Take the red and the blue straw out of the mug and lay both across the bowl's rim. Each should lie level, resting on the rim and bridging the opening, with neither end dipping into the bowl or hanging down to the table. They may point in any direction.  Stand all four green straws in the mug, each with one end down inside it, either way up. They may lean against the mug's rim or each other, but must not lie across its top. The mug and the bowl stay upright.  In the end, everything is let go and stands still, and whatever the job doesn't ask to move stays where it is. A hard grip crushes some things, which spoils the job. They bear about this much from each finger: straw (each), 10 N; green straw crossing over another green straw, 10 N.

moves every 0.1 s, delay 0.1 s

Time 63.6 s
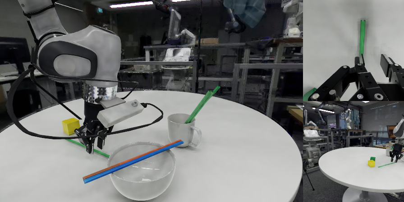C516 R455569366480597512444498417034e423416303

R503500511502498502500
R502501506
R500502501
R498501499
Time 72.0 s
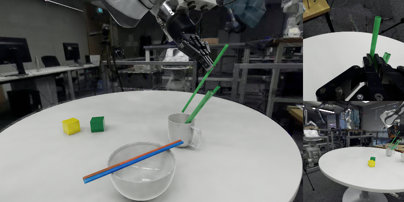C516 R542509367548572450427501431008e432427316

R498497497
R498498498
R498499499
R498499499
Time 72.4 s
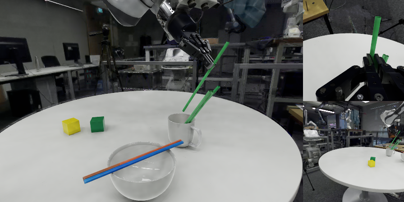C516 R542508367547572449427500432008e432427316

R498499499
R498499499
R498500499
R498501499
R497502499
R497502499
R498502499
R498501499
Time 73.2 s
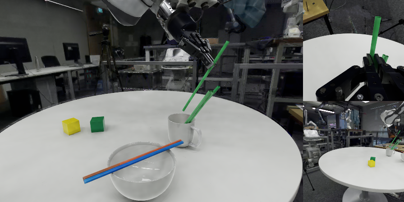C516 R542507366547572449427500432008e432426315

hold
hold
hold
hold
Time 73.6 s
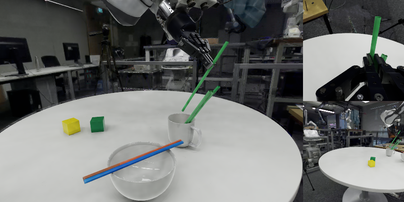C516 R541507366547572449427500432008e432426315

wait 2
R501507502
R501513502
R500526504
R501536507
R503544510
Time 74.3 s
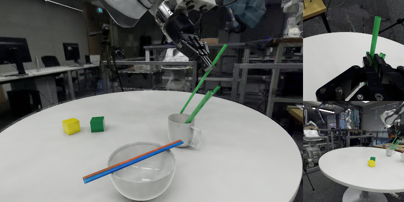C516 R540510365546572448427498432008e432426315

R505546511
R507537510502500497500
R508531510501500497500
R508525510501500496500
